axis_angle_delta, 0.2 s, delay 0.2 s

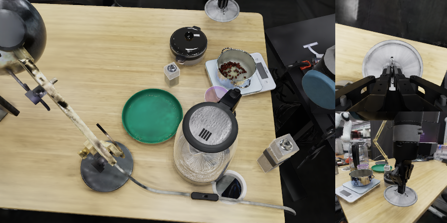R 380 -253 97, 0 1 -100, -98 -22 0, 4. Camera 509 521 789, 4 -45 -89, -100 -7 -1

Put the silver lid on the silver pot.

position: -2.3 12.8 6.5; rotation: -0.55 0.78 -0.28 0.4; gripper: 0.0
